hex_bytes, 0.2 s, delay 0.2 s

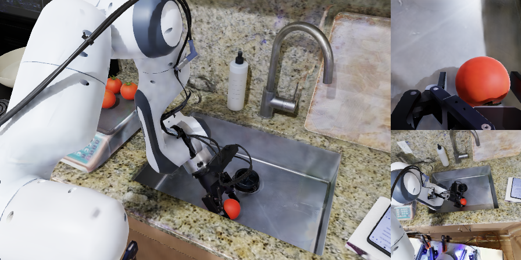R 112 800 590, 56 71 -43, -44 -19 -88, 79. Camera 825, 0 63 77, 100 0 0

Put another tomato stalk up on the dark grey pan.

8008008008008008001DD
